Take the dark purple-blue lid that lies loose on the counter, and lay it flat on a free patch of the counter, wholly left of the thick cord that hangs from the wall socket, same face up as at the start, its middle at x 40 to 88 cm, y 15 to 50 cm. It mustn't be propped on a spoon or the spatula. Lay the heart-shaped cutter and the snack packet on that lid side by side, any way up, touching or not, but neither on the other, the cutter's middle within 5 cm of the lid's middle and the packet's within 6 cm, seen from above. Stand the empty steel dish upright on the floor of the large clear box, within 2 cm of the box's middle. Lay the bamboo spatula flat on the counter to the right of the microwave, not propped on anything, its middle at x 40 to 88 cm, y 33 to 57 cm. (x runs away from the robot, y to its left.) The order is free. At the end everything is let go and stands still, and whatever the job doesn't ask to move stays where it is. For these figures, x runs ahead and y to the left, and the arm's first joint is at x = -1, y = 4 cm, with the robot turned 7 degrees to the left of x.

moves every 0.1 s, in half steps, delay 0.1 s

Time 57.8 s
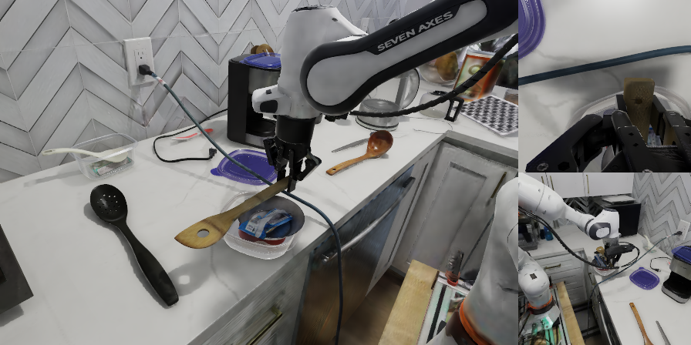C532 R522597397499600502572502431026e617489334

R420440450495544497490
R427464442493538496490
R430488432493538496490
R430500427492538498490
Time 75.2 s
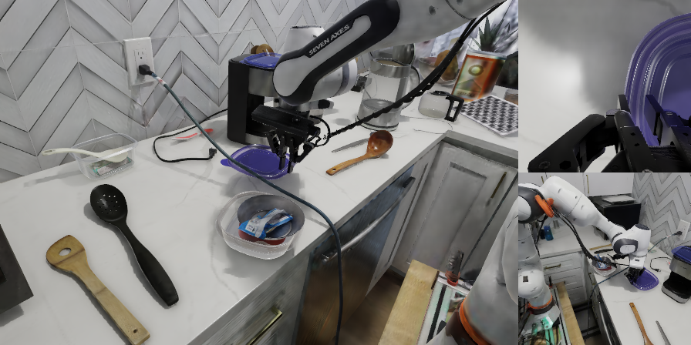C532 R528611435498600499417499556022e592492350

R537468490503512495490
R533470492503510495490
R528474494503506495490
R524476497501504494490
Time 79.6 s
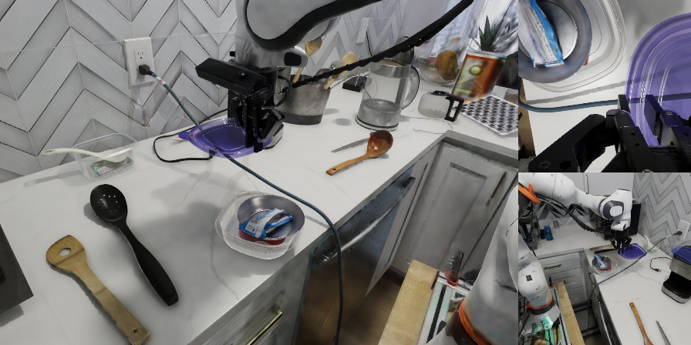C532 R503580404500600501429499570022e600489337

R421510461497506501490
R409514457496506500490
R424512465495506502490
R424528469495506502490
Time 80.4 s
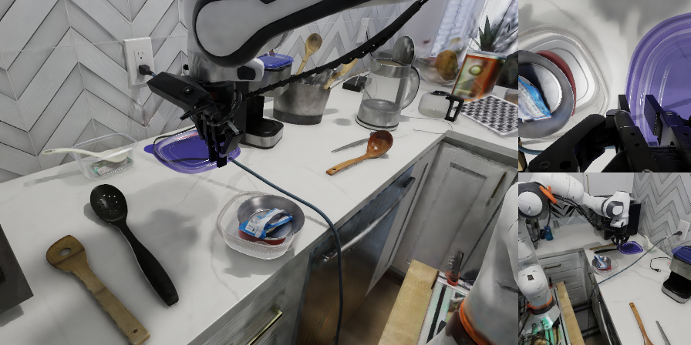C532 R485586395503600501432501573022e588492341

R436568489497506505490
R437580492496506507490
R447566493497506505490
R455572495499506506490
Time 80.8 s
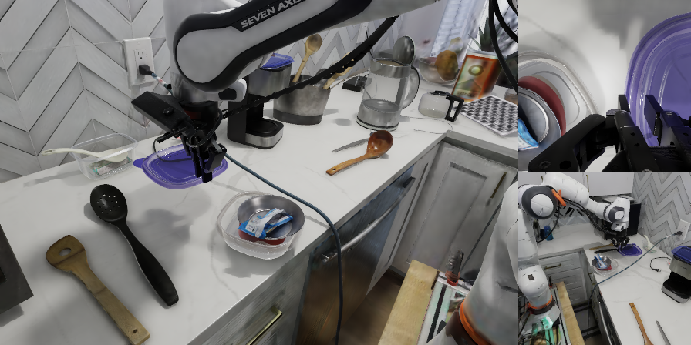C532 R479595394503600501434501575022e581495344

R462570496498506508490
R469568495498506508490
R476556494499504506490
R481550493499504506490
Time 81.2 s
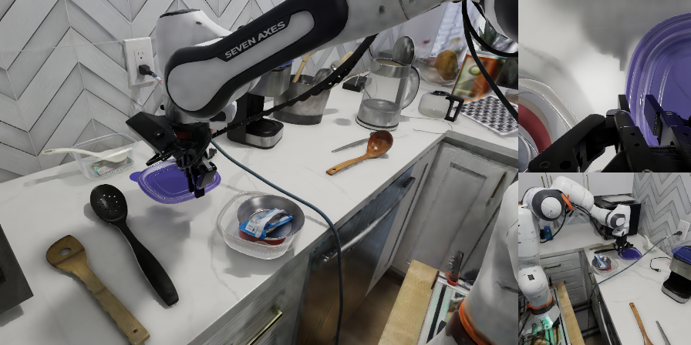C532 R475605394503600501436501576022e575497346

R484542492499502506490
R488538492499502506490
R491534491499502506490
R493530492499502506490
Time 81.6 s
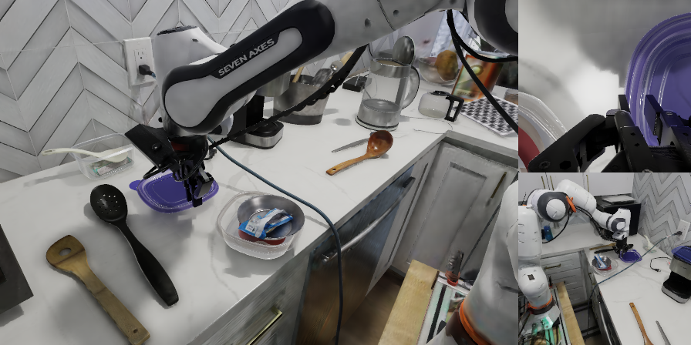C532 R474611394503600500436502577022e572499348

R493528492499502506490
R493526492499502506490
R493522492499502506490
R493520492501502507490
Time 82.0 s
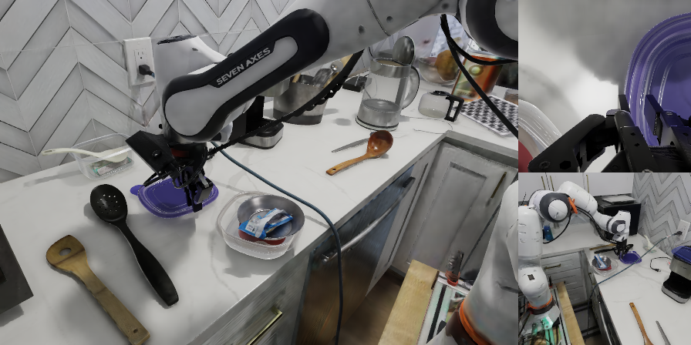C532 R473614394503600500437502577022e571500348

R493520492500500509490
R496516491501500507490
R496512491499500506490
R496508491499500506490
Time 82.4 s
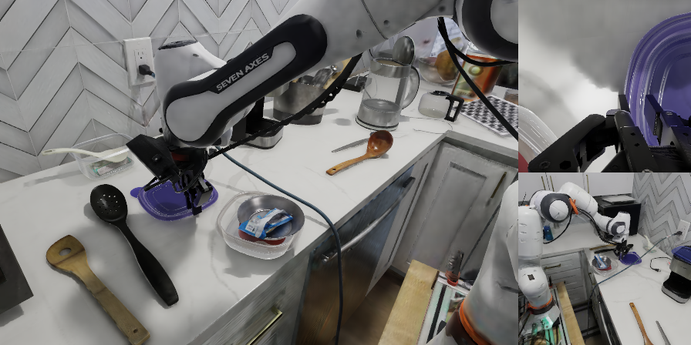C532 R473616394503600500437502577022e570500349

R495506493499500506490
R495506493499500506490
R495506493499500506490
R497506492
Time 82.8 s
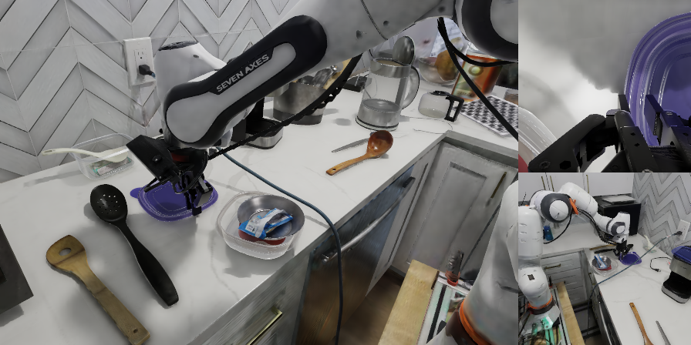C532 R473616394502600501437501577022e570500349

R499504493
R501500494
R505498496
R506498497
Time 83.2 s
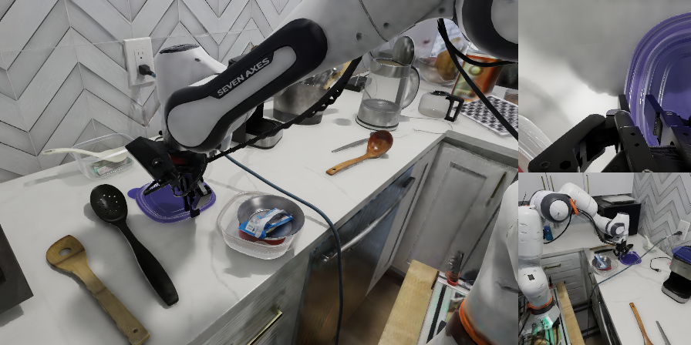C532 R472617393500600501436500577022e570500349

R506498497
R505498498
R505498498
hold
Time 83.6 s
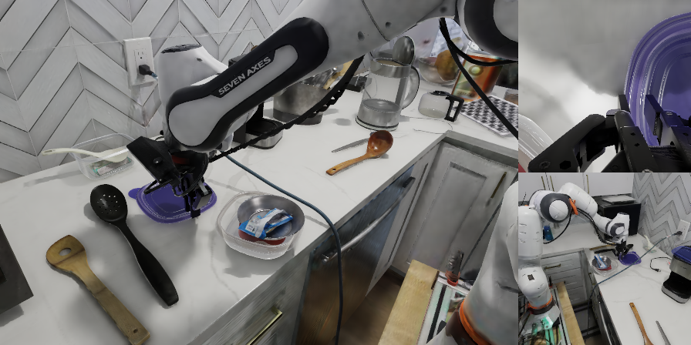C532 R473617393500600500437500578022e571500349

hold
hold
hold
hold
R497498501500500500514
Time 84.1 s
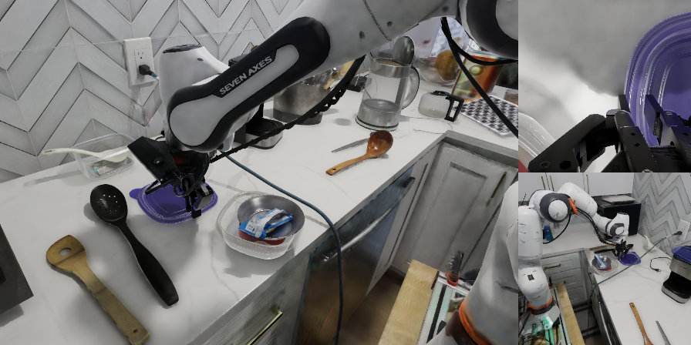C532 R473617393500600500437500578021e571500349

R497498501500500500511
R497496501500500500511
R497496501
R499470502499498502500
